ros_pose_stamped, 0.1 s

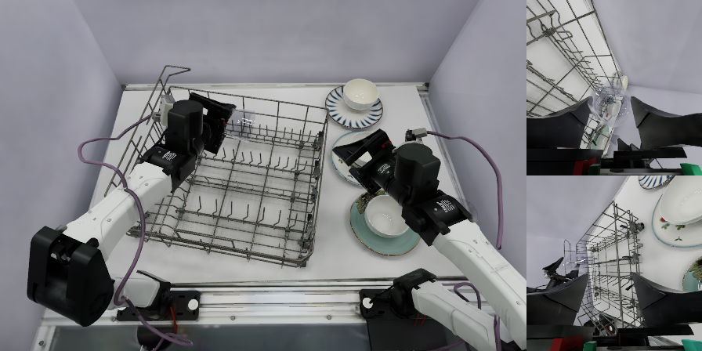R 296 -163 225, 87 30 -40, -16 -59 -79, 88. L 407 136 243, 90 -17 -41, 33 -36 87, 73. Camera -111 44 856, 50 0 -87, -1 -100 0
right_pose: {position: {x: 0.2959, y: -0.1635, z: 0.2254}, orientation: {x: -0.784, y: 0.292, z: -0.422, w: 0.349}}
right_gripper: {position: 0.0882}
left_pose: {position: {x: 0.4071, y: 0.1364, z: 0.2426}, orientation: {x: 0.718, y: 0.436, z: 0.403, w: 0.363}}
left_gripper: {position: 0.0734}

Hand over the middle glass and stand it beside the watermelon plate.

right_pose: {position: {x: 0.3093, y: -0.1282, z: 0.2442}, orientation: {x: -0.736, y: 0.331, z: -0.431, w: 0.403}}
right_gripper: {position: 0.0884}
left_pose: {position: {x: 0.4146, y: 0.1025, z: 0.2640}, orientation: {x: 0.688, y: 0.402, z: 0.379, w: 0.470}}
left_gripper: {position: 0.0481}
